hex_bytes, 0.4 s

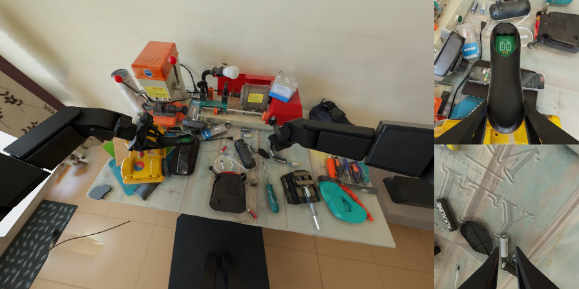R 267 553 298, -4 100 8, 94 1 35, 19. L -201 434 256, 69 72 7, 10 0 -99, 41. Base. Camera 594, 1 87 49, 100 -1 0

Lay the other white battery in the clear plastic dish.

7D07FE8377F97E67F6CCC800800800800800800B09800800800
